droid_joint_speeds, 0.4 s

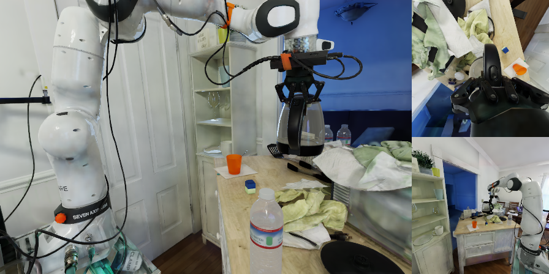R joints -22 13 -18 -93 14 112 -54, 376 539 319, -4 17 -98, -98 -19 1, 40. Camera 615 -129 385, -69 70 -21, 72 69 -5

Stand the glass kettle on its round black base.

[-0.09, -0.14, -0.07, -0.18, -0.01, 0.02, -0.20, 1.00]
